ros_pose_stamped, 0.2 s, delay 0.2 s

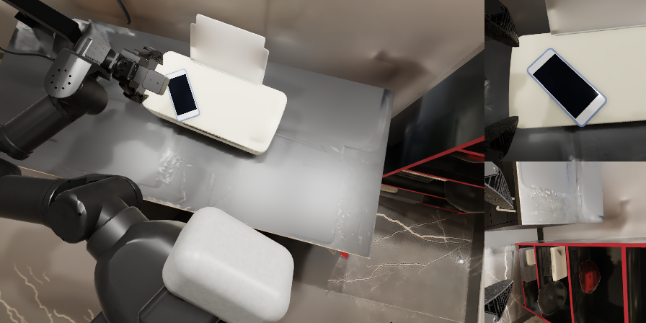R 273 -443 208, 75 31 -59, 39 -92 2, 92. L 286 498 199, 31 1 -95, -91 -27 -30, 92. Camera 149 13 1102, 15 15 -98, 70 -72 0
right_pose: {position: {x: 0.2730, y: -0.4433, z: 0.2082}, orientation: {x: -0.873, y: -0.182, z: -0.446, w: 0.083}}
right_gripper: {position: 0.0924}
left_pose: {position: {x: 0.2857, y: 0.4978, z: 0.1990}, orientation: {x: -0.788, y: 0.595, z: -0.120, w: 0.099}}
left_gripper: {position: 0.0924}

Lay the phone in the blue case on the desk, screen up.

left_pose: {position: {x: 0.3123, y: 0.4663, z: 0.1762}, orientation: {x: -0.605, y: 0.785, z: 0.033, w: 0.128}}
